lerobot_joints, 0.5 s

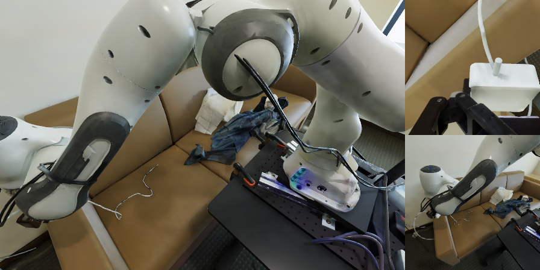R joints 55 58 -1 -75 -9 150 13, 484 649 353, 23 18 -96, -72 69 -4, 73. Camera 3 495 876, 51 -51 -69, -71 -70 0
{"j1.pos": 54.8, "j2.pos": 58.2, "j3.pos": -1.0, "j4.pos": -74.6, "j5.pos": -8.6, "j6.pos": 149.5, "j7.pos": 13.2, "grip.pos": 81}

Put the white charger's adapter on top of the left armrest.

{"j1.pos": 54.8, "j2.pos": 66.5, "j3.pos": -1.2, "j4.pos": -69.3, "j5.pos": -8.7, "j6.pos": 152.4, "j7.pos": 13.6, "grip.pos": 36}
